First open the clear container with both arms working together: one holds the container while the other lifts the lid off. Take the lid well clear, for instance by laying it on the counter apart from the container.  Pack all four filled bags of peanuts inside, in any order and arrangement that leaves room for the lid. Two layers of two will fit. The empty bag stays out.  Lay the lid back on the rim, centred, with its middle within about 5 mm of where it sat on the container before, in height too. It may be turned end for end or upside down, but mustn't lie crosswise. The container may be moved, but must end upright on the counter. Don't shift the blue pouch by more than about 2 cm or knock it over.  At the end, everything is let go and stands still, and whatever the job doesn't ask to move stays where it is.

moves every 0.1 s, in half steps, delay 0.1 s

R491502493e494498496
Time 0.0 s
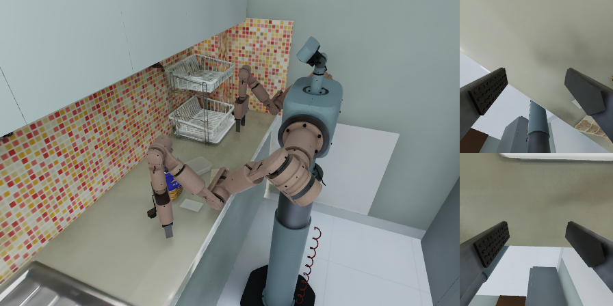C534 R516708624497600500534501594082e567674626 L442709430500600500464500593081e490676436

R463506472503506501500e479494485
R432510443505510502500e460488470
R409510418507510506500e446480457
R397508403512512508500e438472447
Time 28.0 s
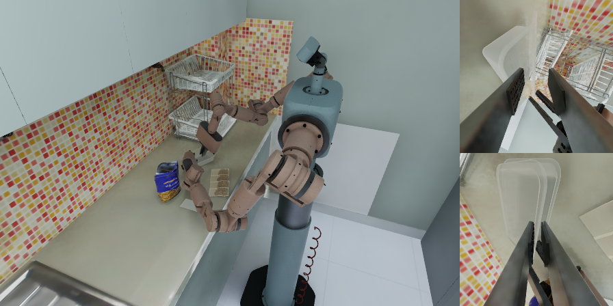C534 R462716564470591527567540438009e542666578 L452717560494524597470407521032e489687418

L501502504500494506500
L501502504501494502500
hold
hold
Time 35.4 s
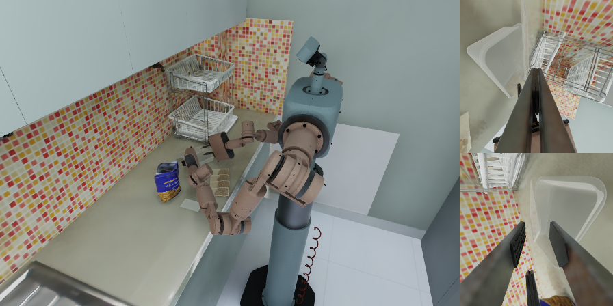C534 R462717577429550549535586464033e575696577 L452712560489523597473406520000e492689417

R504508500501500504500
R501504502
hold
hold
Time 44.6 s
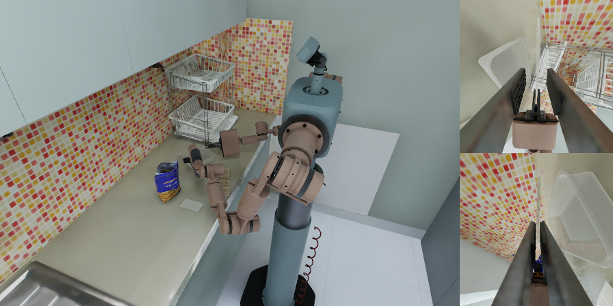C534 R465714583401513492515594470005e613697613 L451711559476534591481406530028e500693420

R504498494 L498500505
R504498494
R502498495 L499502503
R502498495
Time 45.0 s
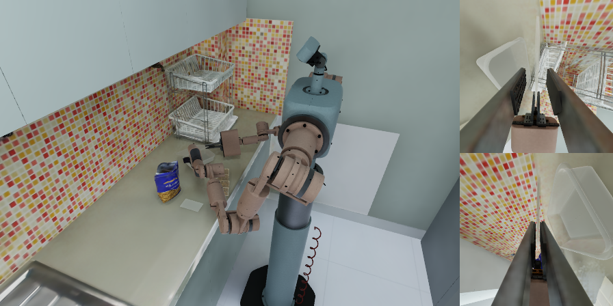C534 R465714582401513492515594470005e614698612 L451711560476534591481406530027e500693421

R503498497
R503498497 L499500503e490496496
R501498497e506506487 Le488494498
R503500497e506506487 L499500503
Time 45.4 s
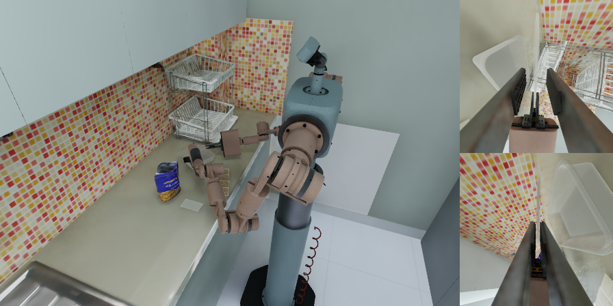C534 R466713581401513492515595471005e615698612 L451711561476534591481406529027e499692421

R502500495 L499502503
R502500495 L499502503
R502498495 L497502503
R503498497 L497500503
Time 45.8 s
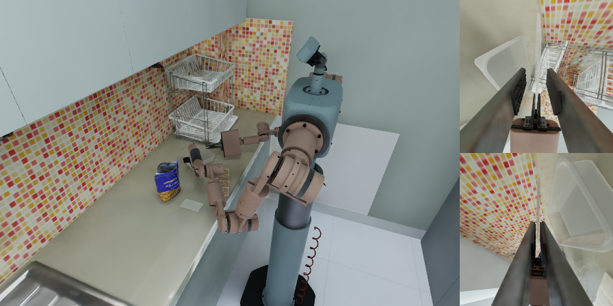C534 R466713580401513492515594471005e615699610 L451712561476534591481406530027e499692421

R503498497
R503498497 L499502503
hold
hold
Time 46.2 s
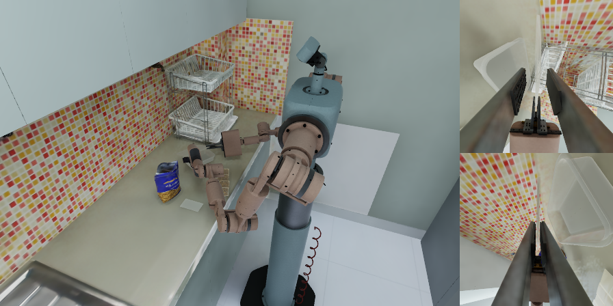C534 R467713579401513492515594470005e616699610 L450712561476534591481406530027e498692422

hold
hold
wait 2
L501498502500500500495
L501496502500500500495
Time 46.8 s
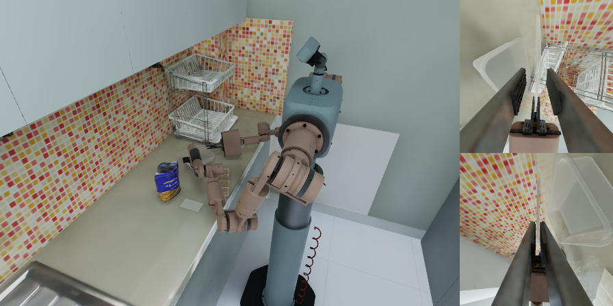C534 R467713579401513492515594470005e616699610 L450712562476534591481406530026e498692422

L498498501500500500489
L500500500500500500489
L500500500500500500490
L500500500500500500492
